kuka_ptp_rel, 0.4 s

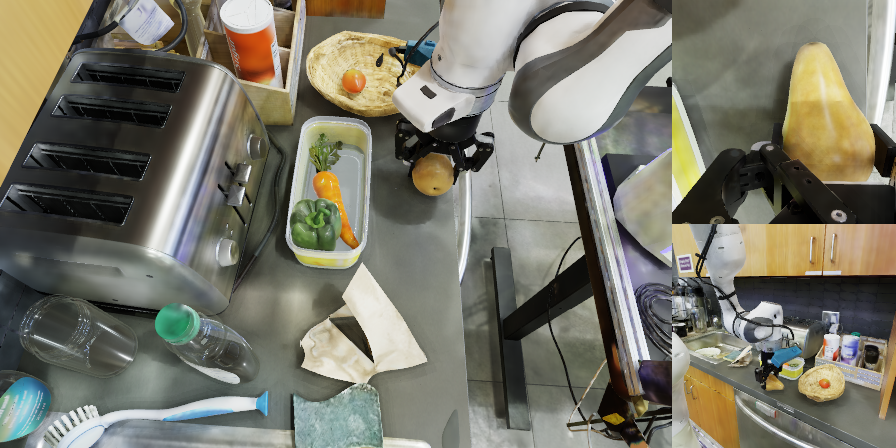R joints -6 -1 2 -162 8 161 -94, 368 -24 29, 1 6 -100, -99 15 0, 63. Camera 497 376 607, 3 -46 -89, -100 -7 0

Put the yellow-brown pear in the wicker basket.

PTP_REL {A1 -0.48, A2 -11.00, A3 -1.05, A4 0.23, A5 -2.61, A6 -11.37, A7 1.39}
GRIP(22.2)
